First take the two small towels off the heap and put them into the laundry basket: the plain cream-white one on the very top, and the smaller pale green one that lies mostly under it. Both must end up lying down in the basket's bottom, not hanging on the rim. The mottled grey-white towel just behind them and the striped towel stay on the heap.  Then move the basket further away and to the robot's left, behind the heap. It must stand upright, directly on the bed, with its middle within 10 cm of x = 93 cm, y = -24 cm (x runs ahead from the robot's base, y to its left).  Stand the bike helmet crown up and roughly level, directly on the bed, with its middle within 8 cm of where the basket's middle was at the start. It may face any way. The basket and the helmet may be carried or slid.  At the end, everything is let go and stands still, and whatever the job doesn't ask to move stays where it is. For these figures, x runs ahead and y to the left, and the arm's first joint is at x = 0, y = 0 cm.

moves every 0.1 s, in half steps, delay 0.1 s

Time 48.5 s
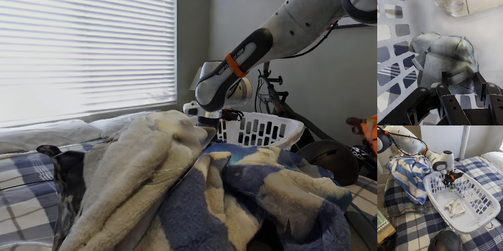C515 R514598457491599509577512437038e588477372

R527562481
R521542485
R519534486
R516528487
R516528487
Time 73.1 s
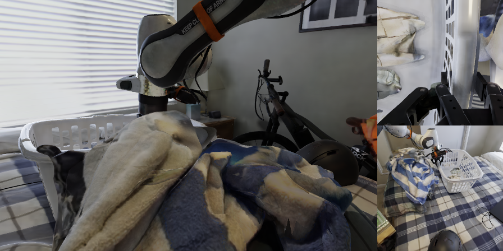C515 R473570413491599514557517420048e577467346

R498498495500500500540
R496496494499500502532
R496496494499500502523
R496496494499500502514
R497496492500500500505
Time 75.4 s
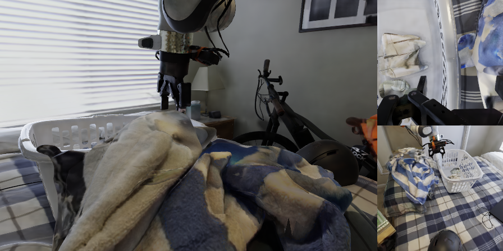C515 R489546417493599513548515414089e590452343

R572502529
R574500530503500503500
R578498531502500505500
R586500537502500505500
R570500530
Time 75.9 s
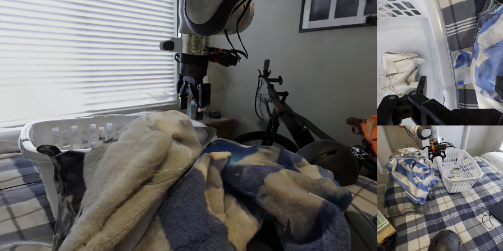C515 R504547425495599513545514412089e596447343

R572500529502500505500
R574498530
R583500535503500503500
R566498529
R570500530504500506500
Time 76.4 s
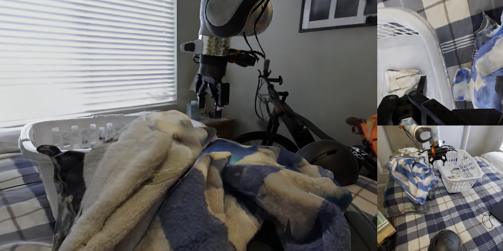C515 R518547431496599513542513410089e602443344

R573500532504500506500
R585502536504502506500
R568500529
R570500530
R572502531503500503500
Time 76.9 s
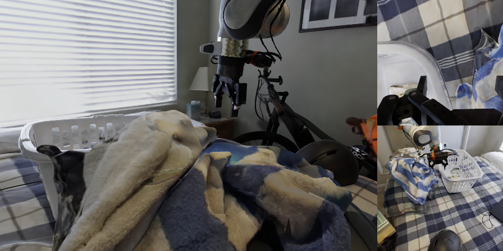C515 R530547438496599513539514409089e607441345

R581504535
R564502528505500504500
R567504531504500506500
R572504531504500506500
R580506537504500506500
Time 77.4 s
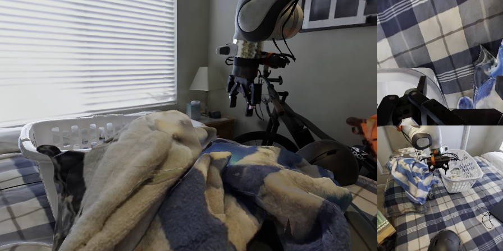C515 R543548444497599513536513408089e611439346

R564504528504500506500
R566506529504500506500
R566508529504500506500
R575510532504502506500
R560508526503500508500
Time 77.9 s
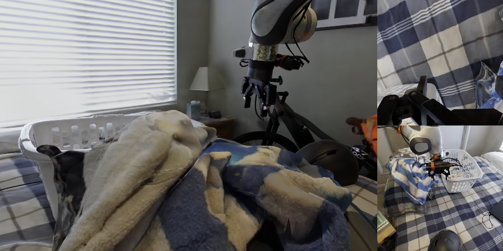C515 R557550450498599513533513407089e614439347

R562510527503502508500
R566510529503502508500
R575512534501502507500
R558510528503500508500
R560512528503502508500
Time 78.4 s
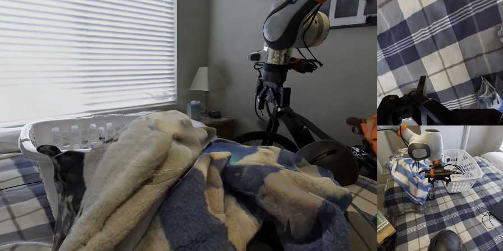C515 R571552456499599513530512406089e617438349

R563516532503502508500
R572520535503502508500
R558518532504502506500
R561520535504502506500
R564526539505502504500
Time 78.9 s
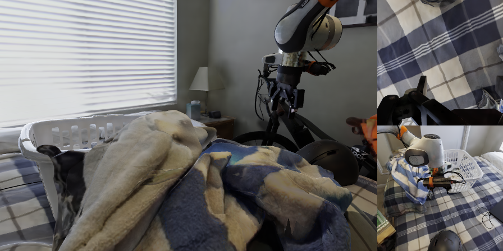C515 R584554461498599512527512405089e619439351

R573530544505502504500
R558528538505502504500
R561528542505502504500
R564528545505502504500
R574530551506504502500
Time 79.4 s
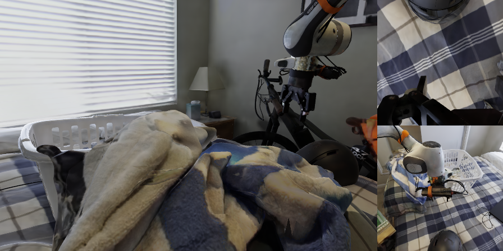C515 R596558465497599511524512404089e620440354

R559524545506502502500
R562526549506502502500
R563526551507502503500
R574528558507504503500
R562524551506502500500
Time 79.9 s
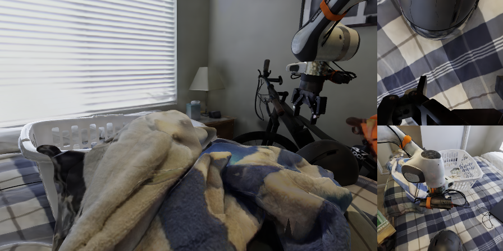C515 R609562471497599511521512403089e621442359

R565526552506502500500
R567526553506502500500
R576530558506504502500
R562526551506502500500
R567526553506502500500
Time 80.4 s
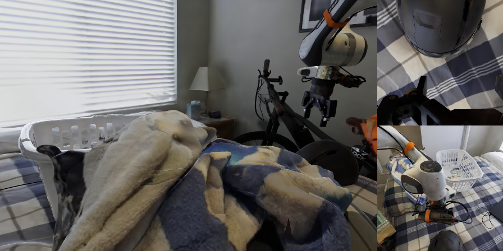C515 R622566477498599511518512402089e622445364

R567528553506504500500
R576530557506504502500
R562526551
R566528550504502501500
R567528553504502501500
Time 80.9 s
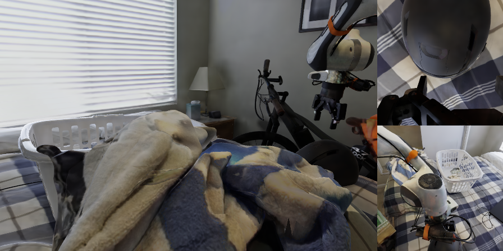C515 R635569483499599512515512402089e624449370

R570530552504502501500
R559526545
R553526541501502503500
R543522537
R538520535e523528533
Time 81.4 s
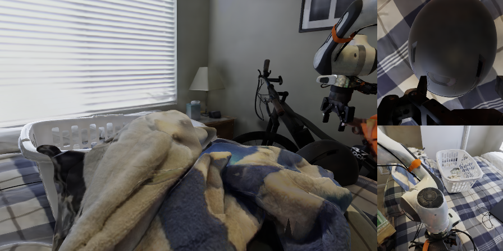C515 R646573488500599513512513402089e626453376

R534518533502500505500
R529516529
R527514524501500503500
R522512522
R518512520
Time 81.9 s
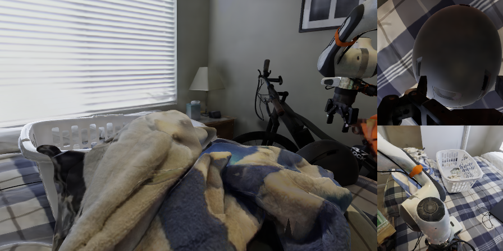C515 R652574491500599513511513401089e629456379

R518514520
R519514518
R515512517
R509510514
R506508513
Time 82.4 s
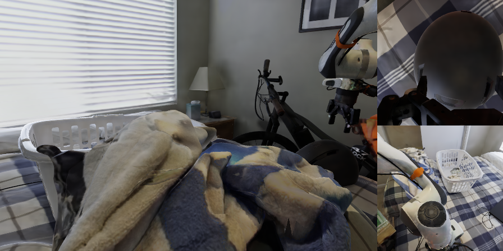C515 R655575493501599513511513401089e629458381

R502508512
R502508512
R503506510
R504504506
R501502503
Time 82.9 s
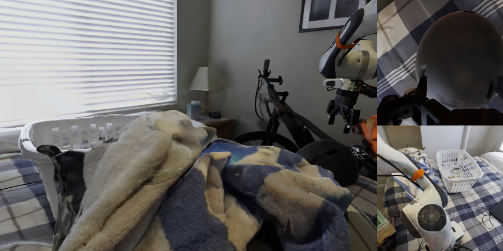C515 R655576494499599513511513402089e630458382

hold
hold
hold
hold
hold
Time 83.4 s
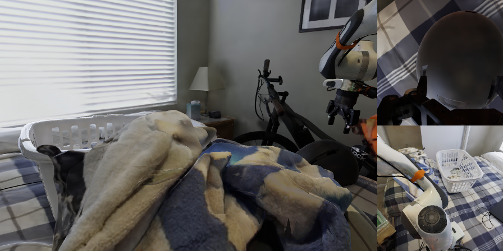C515 R655576494498599513511514402089e631460383

hold
R525514502500502500500
R552530504
R575544506
R570542509
R570546513
R568546519
R574550521
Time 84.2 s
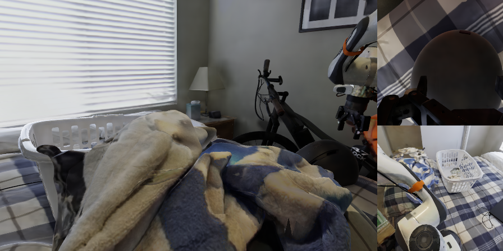C515 R668583494498599512510512401089e635464386

R561542520
R563550521
R562556523
R566564522
R554554522
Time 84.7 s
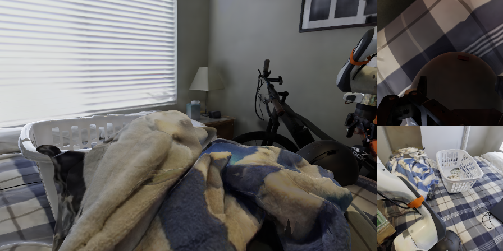C515 R679592494497599511510511401089e641470391

R541566521505500498500
R528576522506500496500
R519578523506500496500
R511588520506500496500
R505594519506500496500
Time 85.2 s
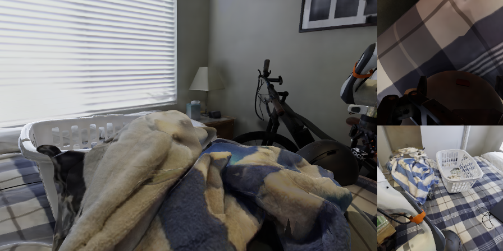C515 R684605494497599511510511401089e644479395

R503586519506500496500
R487564516506500496500
R470540516507500494500
R444518512508500497500
R423504508507500494500e467486495
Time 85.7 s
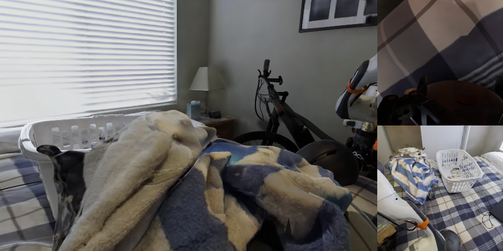C515 R680618495496599511511511401089e644487398

R440498504507502494500
R433496495505504493500
R426492485502504494500
R434488482502504494500
R421484481502502494500
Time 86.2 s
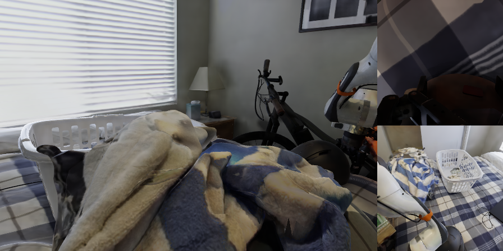C515 R667620496496599513511513401089e639487398

R413482480502504494500
R426480481502504494500
R419480481502504494500
R416480479502504494500
R430482481502502494500
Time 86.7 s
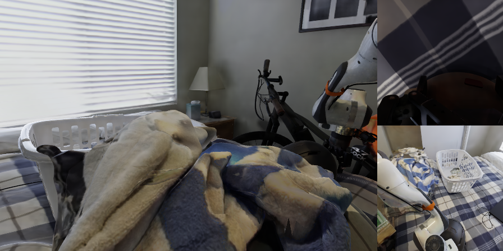C515 R653619495496599512511513401089e632484396

R422484479502502494500
R416484479502502494500
R428486480502502494500
R422486479503502493500
R416486479503502493500
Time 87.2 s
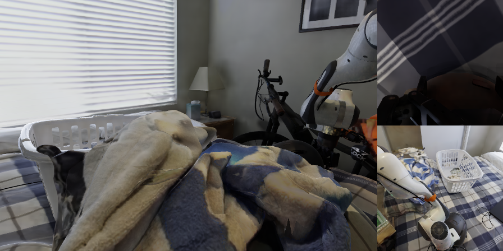C515 R639619494496599512511513401089e625483395

R430486481503502493500
R422486479503502493500
R419486481503502493500
R440486482503502493500
R437486481503502493500
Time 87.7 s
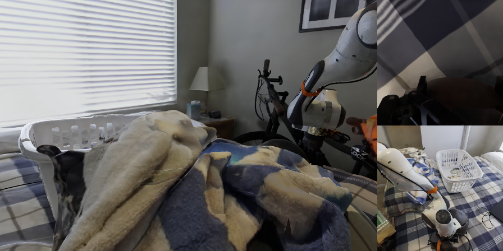C515 R623619492495599512511512401089e618482393

R432484481503502493500
R444484484503502493500
R435484485505502493500
R427484484505502493500
R439484486505502493500
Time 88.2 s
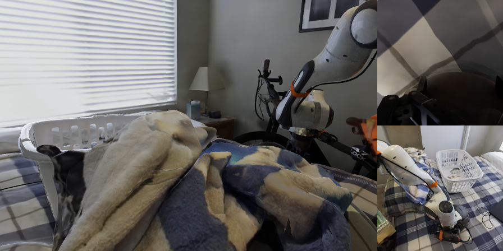C515 R610619490495599511511512401089e612482391

R432484486506502491500
R425486487506502491500
R439486491506502491500e471490482
R435488491505500493500e470494484
R436488494505500493500
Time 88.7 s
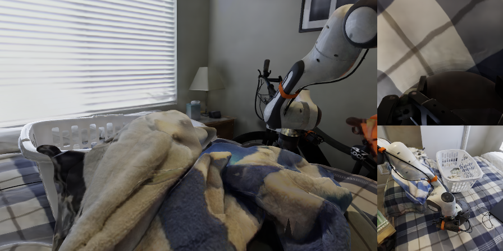C515 R597619487497599512511512401089e606482388

R437490496504502495500
R452492496504502495500
R458494498502502494500
R466496499502500494500
R470498501502500494500
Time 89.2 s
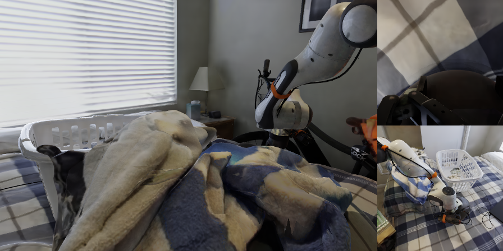C515 R587617486496599513510513401089e603482386

R470500499502500494500
R473502498502500494500
R475502498501500492500
R475502498501500492500
R475502498501500492500
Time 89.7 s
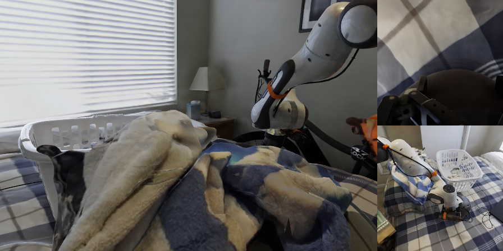C515 R583617486496599513510513401089e601483385

R478502500502500494500
R486502498502500494500
R492502499502502494500
R496502500502502494500
R496502500502502494500
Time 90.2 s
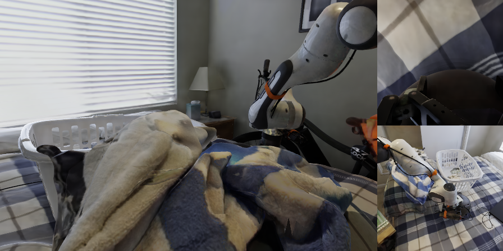C515 R581617486496599513510513401089e600483385

R496502500502502494500
R496502500502502494500
R496502500502500494500
R497502501
hold
hold
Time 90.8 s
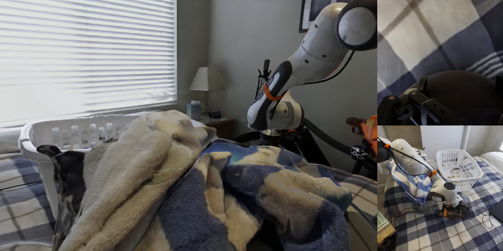C515 R580617486498599513510513401089e599483385

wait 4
R533474505
R562448508
R576412509
R577382501
R563360489
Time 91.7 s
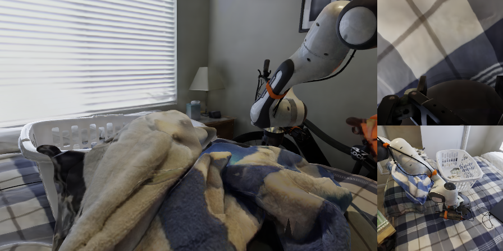C515 R588611490500599516510516402089e601480384

R546350476492498503500
R535348467492498503500
R532350463492498503500
R533356461492498503500
R533360460492498503500
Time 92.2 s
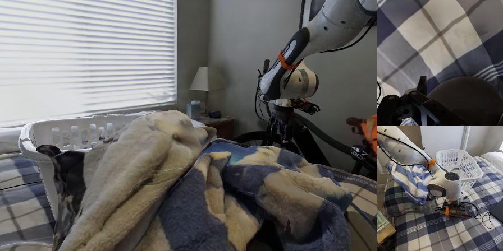C515 R594587493500599517510517402089e606467379

R525400460492498503500
R516440461492498503500
R511476461493498501500
R508496464493498501500
R508500469
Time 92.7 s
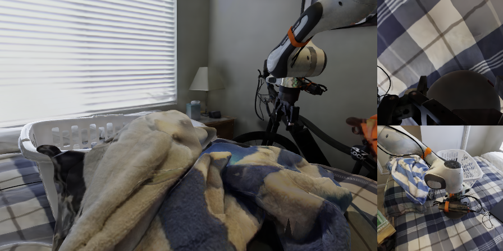C515 R597573491499599515510515402089e610458374

R507496473
R506490479
R504488484
R502488490
R500492496
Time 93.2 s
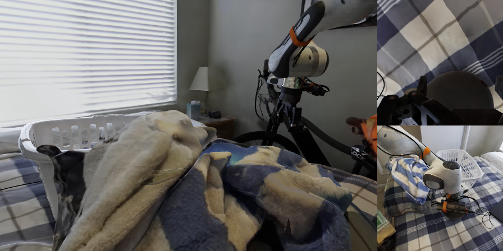C515 R597573488499599513510513401089e610457373

hold
hold
R499506502
R499506504
R500504504
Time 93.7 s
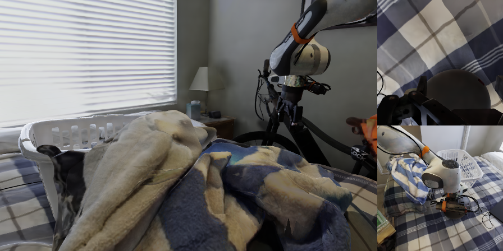C515 R597572487498599513511513401089e611456372

R500504506
R500504506
R500504506
R500504506
R500504506
R500504506
R500502506
R500502506
R500500506
R500500506
R500500506
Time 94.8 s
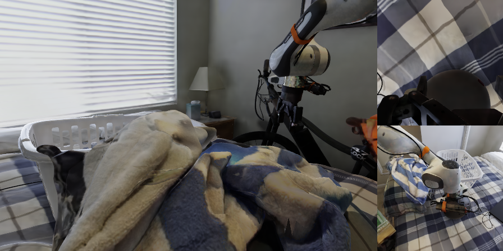C515 R597572487499599513511513401089e611456372

R500500504
hold
hold
hold
hold
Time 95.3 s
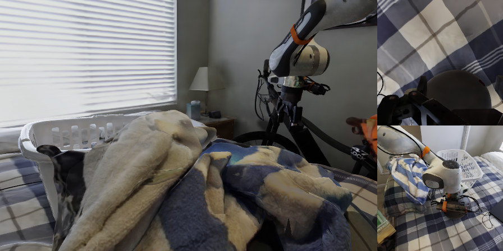C515 R597572488499599513511513401089e611456373

hold
hold
hold
hold
hold
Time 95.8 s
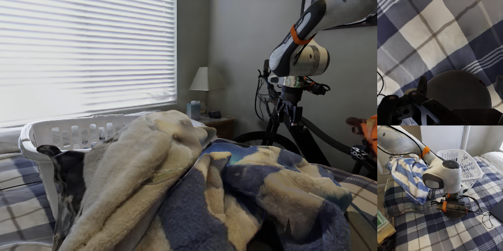C515 R597572488499599513511513401089e611456373

hold
hold
hold
hold
hold
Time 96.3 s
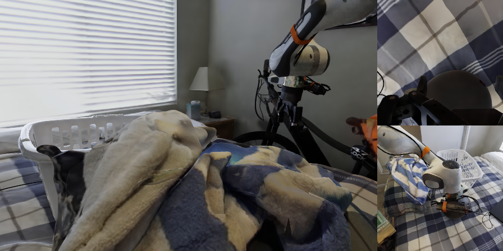C515 R598572488499599513511513401089e611456373

done
